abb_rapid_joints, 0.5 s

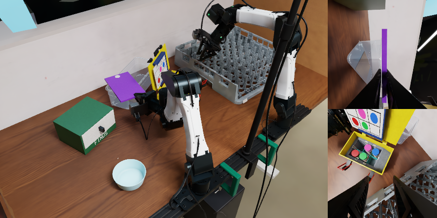R joints 3 105 97 -59 -28 -49, 423 -160 211, 33 47 -82, 83 -56 2, 47. L joints -20 124 40 81 -29 -92, 476 175 109, 98 17 -4, 4 -1 100, 8. Camera -356 698 881, 58 -48 -66, -63 -77 0
T_ROB_R: MoveAbsJ [3.2,104.6,96.6,-58.5,-27.6,-49.1], vmax, fine, tool0;
T_ROB_R: g_MoveTo 47.3;
T_ROB_L: MoveAbsJ [-19.5,124.0,39.6,80.9,-28.9,-92.1], vmax, fine, tool0;
T_ROB_L: g_MoveTo 8.1;

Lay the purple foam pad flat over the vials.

T_ROB_R: MoveAbsJ [3.2,104.6,96.6,-58.5,-27.5,-49.1], vmax, fine, tool0;
T_ROB_R: g_MoveTo 46.7;
T_ROB_L: MoveAbsJ [-19.0,114.9,39.3,72.7,-28.7,-93.3], vmax, fine, tool0;
T_ROB_L: g_MoveTo 2.8;
